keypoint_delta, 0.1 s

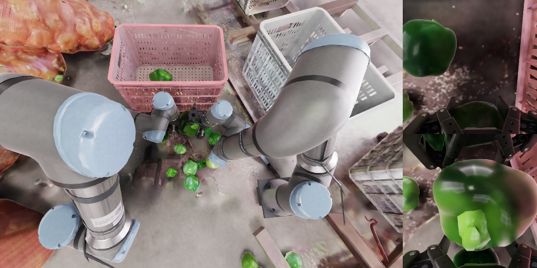R 33 867 323, -28 96 10, 15 -5 99, 86. L -80 867 344, 11 99 9, 0 -9 100, 74. Camera 905, 6 95 31, 100 -6 0

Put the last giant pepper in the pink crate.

R493500501499499496501499505 L507500500499500500499501500
